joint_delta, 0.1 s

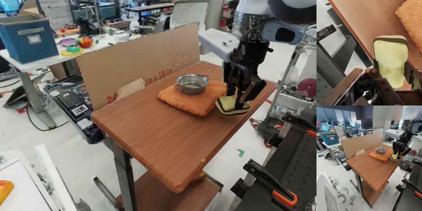R joints 16 11 -9 -144 3 154 122, 463 50 65, 0 1 -100, 87 -49 0, 40. Camera 287 476 343, 61 -54 -58, -66 -75 -1

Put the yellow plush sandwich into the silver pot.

R497446491570471373441461
